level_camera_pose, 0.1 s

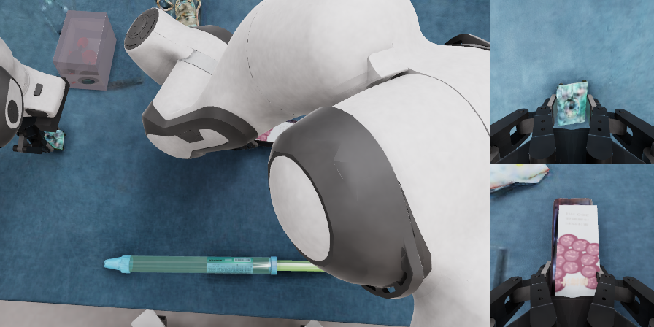R 12 814 390, 48 88 -5, -11 0 -99, 45. L -380 815 379, -1 100 0, -12 0 -99, 34. Camera 843, 0 93 37, 100 0 0
R503703348548588495489500401045 L405704345499600500488500401034

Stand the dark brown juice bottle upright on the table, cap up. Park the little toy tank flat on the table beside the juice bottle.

R504697348530595496489500401005 L409695345500600500493500400000
